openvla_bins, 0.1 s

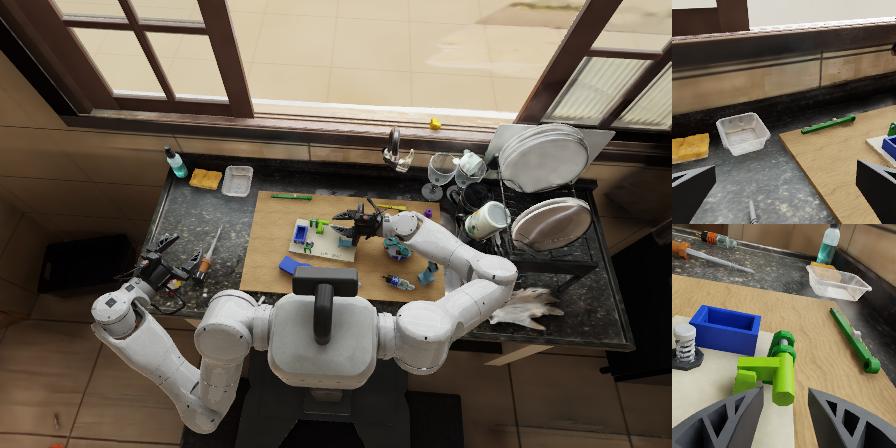R -3 -2 1297, -92 -6 39, 18 -94 27, 26. L -424 60 1087, 42 -63 65, 90 40 -19, 90. Camera 1209, 1 -47 -88

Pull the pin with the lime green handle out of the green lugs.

126 128 129 128 128 128 75 128 128 128 128 128 128 255
